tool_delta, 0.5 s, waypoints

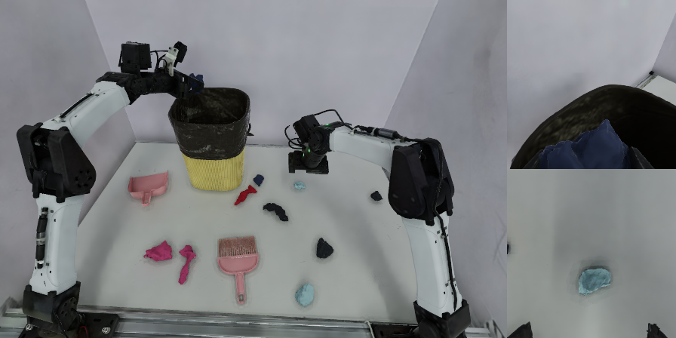R 186 571 638, -2 89 45, 100 3 -2, 81. L -185 318 769, 67 26 69, 72 -1 -70, 62. Camera 682, 1 66 75, 100 -2 0

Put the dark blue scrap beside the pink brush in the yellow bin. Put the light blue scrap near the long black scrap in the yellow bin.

R483505528497494499501 L500500500500500500534
